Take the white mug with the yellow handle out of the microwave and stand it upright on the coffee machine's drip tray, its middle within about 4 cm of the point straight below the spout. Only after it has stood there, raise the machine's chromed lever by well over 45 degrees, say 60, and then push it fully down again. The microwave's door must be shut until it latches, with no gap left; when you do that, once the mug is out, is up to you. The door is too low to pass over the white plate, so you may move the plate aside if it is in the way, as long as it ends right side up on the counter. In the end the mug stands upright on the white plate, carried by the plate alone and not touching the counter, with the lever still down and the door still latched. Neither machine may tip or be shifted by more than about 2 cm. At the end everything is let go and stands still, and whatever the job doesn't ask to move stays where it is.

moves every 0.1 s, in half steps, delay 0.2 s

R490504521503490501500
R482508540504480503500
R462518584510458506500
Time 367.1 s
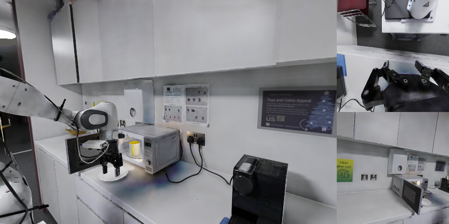C508 R431604433505598481417515554088e343510364

R446526619513442509500
R432532646514428511500
R428536659515422512500
R426538665515418512500
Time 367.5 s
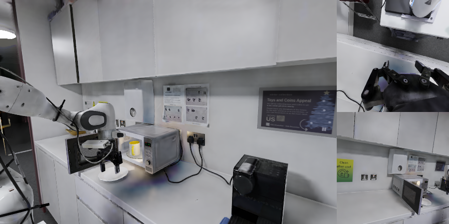C508 R426606444506599487408511537088e346510365

R430538667516416514500
R433534670516416514500
R435532674516416514500
R436532675515416512500
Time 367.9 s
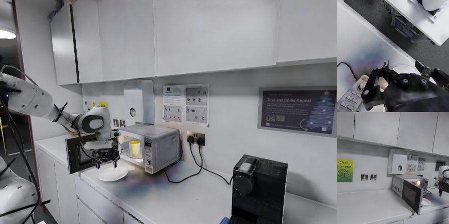C508 R413611467504600498400504497088e353508371

R437534677515416512500
R441532668515420512500
R449532660513426512500
R461526636512438510500
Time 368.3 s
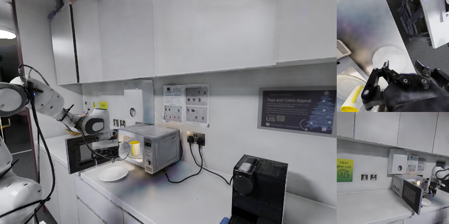C508 R402615488498600505408500460088e359507382

R469520616511450508500
R478514594510460506500
R481508579507468505500
R489502557506478504500
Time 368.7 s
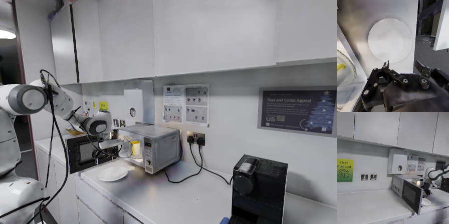C508 R393620508490599509428499431088e363508399

R495498538504486503500
R499496525504492503500
R500494518
R498494514
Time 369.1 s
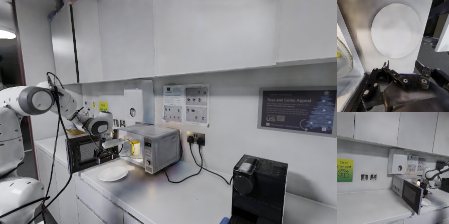C508 R392622515488599510436500424088e364510405

R498494514
R499496512
R499498507
hold
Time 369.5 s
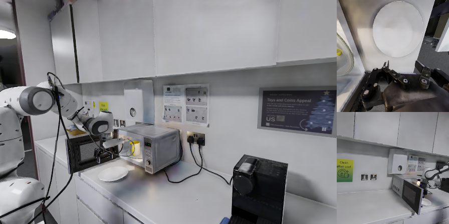C508 R392621516487599511437500423088e365510406

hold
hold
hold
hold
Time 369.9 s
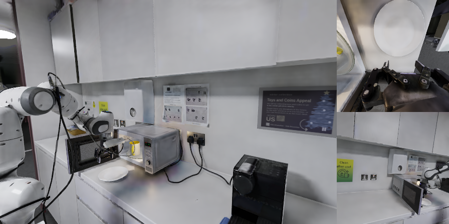C508 R391621517486598511437500422088e365510407

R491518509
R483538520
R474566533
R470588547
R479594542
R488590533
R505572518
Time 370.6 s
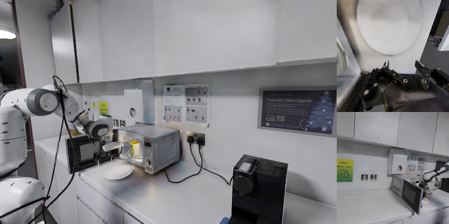C508 R387630520485598510438498422088e365512412

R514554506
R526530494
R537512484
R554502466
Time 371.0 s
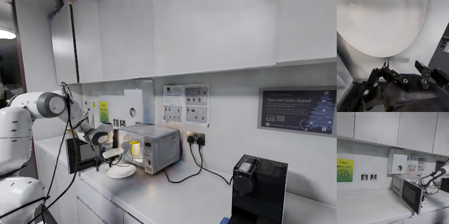C508 R386641522485599509437498422088e366515419

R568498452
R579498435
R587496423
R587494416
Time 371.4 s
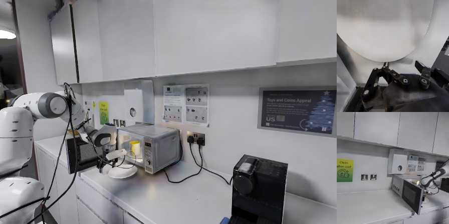C508 R392642520485598509438498422088e368516420

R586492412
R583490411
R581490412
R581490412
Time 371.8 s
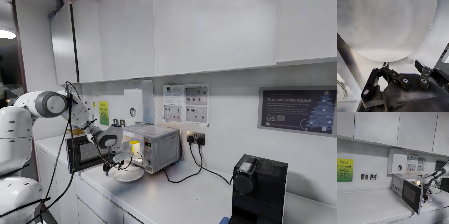C508 R406643511485599509437498422088e371515417

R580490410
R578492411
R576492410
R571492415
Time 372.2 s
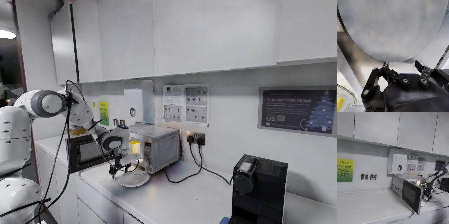C508 R419643501486599510437499422088e373513413

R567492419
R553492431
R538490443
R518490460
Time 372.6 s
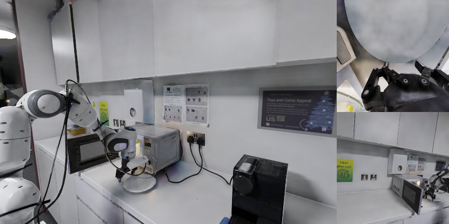C508 R434643490486599510437499422088e376513411

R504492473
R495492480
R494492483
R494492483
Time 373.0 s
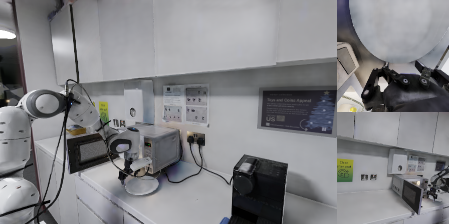C508 R438643486486599510437499422088e377513410

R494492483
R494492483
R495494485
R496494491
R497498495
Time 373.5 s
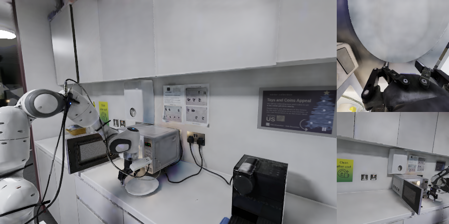C508 R438642484486598511437500422088e377513408

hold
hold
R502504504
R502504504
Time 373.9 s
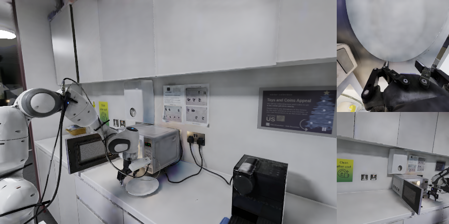C508 R437642483486598511437500422088e376512407

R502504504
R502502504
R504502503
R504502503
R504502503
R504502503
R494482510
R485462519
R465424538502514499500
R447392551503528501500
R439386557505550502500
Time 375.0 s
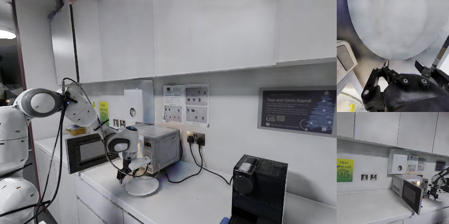C508 R436640485486598511437500422088e375511406

R439392557508566503500
R444410553511582504500
R446424549512592505500
R449434550513598503500
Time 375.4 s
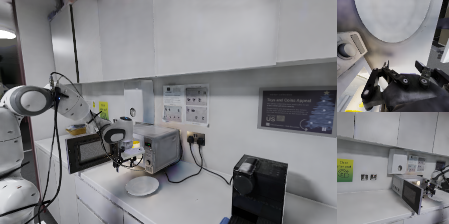C508 R429625495489598518421503439088e370509400

R451438549514600502500
R454442550516596501500
R456446551520590499500
R461452551521584498500
